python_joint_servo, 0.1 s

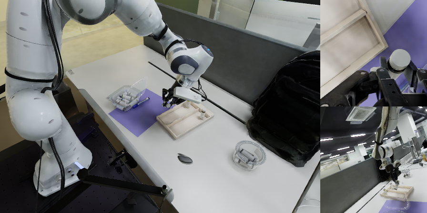R joints -3 27 -9 -115 22 117 -80, 496 -48 130, -32 30 -90, -72 53 44, 23. Camera 43 -510 753, 47 54 -70, 75 -66 0
arm.servo_j([-0.044, 0.476, -0.165, -2.005, 0.378, 2.035, -1.395])
arm.gripper.move(0.023)

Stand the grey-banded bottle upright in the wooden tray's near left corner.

arm.servo_j([0.056, 0.592, -0.235, -1.833, 0.271, 1.864, -0.947])
arm.gripper.move(0.000)
